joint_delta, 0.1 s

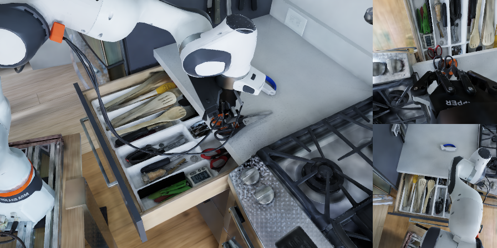R joints 2 16 1 -107 8 124 -9, 622 49 89, 0 10 -100, -12 99 10, 40. Camera 376 -559 798, 14 64 -75, 98 -21 0

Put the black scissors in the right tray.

R497514501514508495486499
